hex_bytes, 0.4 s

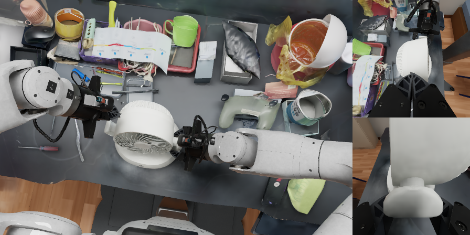R -3 964 96, -67 73 15, 22 0 98, 41. L -157 799 156, 47 88 -2, -7 1 -100, 0. Camera 1038, 0 98 18, 100 0 0

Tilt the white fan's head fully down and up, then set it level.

800800800800800800FFF8C47C481E81B8617D4FFF
